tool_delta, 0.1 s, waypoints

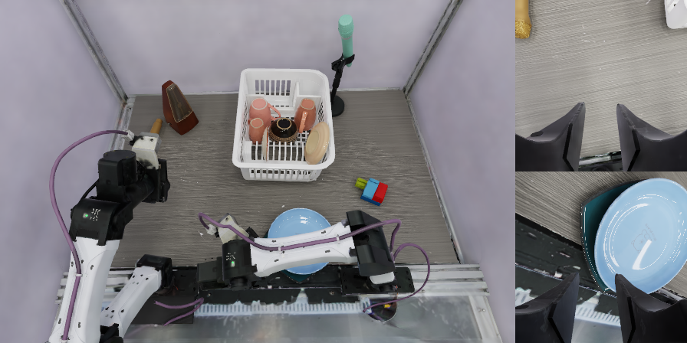R -7 822 222, 6 82 57, 74 -42 52, 37. L -260 691 370, 12 64 76, 99 0 -15, 33. Camera 958, -2 87 50, 100 2 0

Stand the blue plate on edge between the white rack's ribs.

R484501534491506500501 L499499500499501500499
